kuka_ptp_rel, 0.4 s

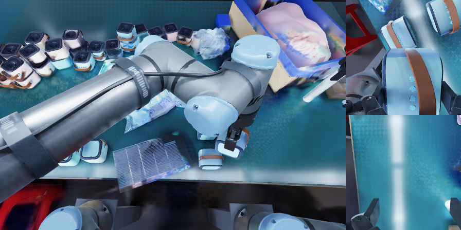R joints -97 -77 -101 -92 90 -98, 379 -479 333, 0 0 -100, 100 0 0, 88. L joints -131 -95 -97 -79 78 -107, 264 -184 245, -16 -14 -98, 90 -42 -9, 71. Camera 78 -3 766, 45 2 -89, 3 -100 -1

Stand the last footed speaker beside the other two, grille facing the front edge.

L: PTP_REL {A1 -10.99, A2 -9.32, A3 5.72, A4 4.66, A5 10.46, A6 -31.69}
L: GRIP(45.0)
